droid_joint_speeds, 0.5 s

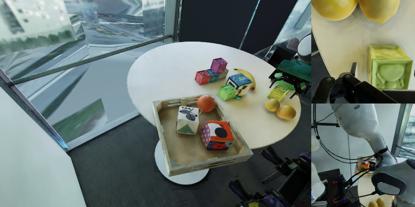R joints -42 24 2 -128 -1 152 47, 426 -347 38, 0 0 -100, 100 7 1, 87. Camera 323 445 518, 57 -39 -72, -56 -83 0

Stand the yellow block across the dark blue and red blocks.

[0.00, 0.01, 0.00, 0.00, 0.00, 0.01, 0.00, 0.05]
